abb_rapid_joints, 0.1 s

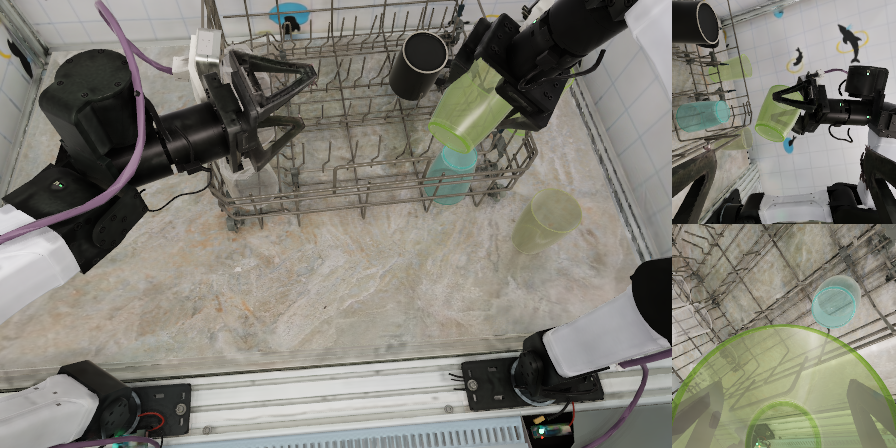R joints 10 92 107 -88 -15 46, 309 -207 274, 25 30 -92, -51 -77 -39, 80. L joints -34 69 52 11 34 -73, 273 10 329, 39 -92 -8, -19 -17 97, 95. Camera -48 -4 686, 44 -4 -90, -8 -100 0
T_ROB_R: MoveAbsJ [9.6,92.0,107.4,-87.6,-15.3,45.9], vmax, fine, tool0;
T_ROB_R: g_MoveTo 79.7;
T_ROB_L: MoveAbsJ [-34.5,68.6,52.3,11.0,33.6,-73.2], vmax, fine, tool0;
T_ROB_L: g_MoveTo 94.9;

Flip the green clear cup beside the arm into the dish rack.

T_ROB_R: MoveAbsJ [13.3,89.1,107.6,-81.0,-18.3,60.4], vmax, fine, tool0;
T_ROB_R: g_MoveTo 61.1;
T_ROB_L: MoveAbsJ [-35.4,67.3,50.3,16.4,31.0,-72.5], vmax, fine, tool0;
T_ROB_L: g_MoveTo 95.4;
